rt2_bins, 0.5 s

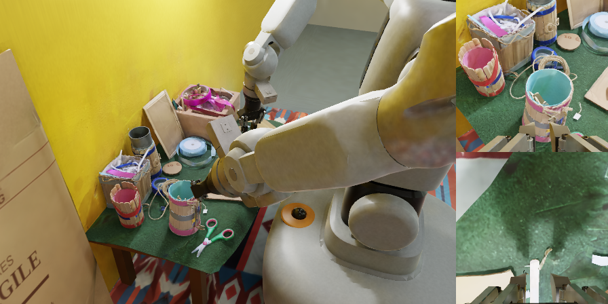R 414 -254 38, 12 -13 -98, 73 68 0, 22. L 384 228 228, 53 -42 -74, -62 -78 0, 15. Camera 136 758 789, 26 -74 -62, -95 -33 0

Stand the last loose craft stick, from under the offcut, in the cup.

0 131 123 115 128 128 128 198 128 128 128 128 128 128 217
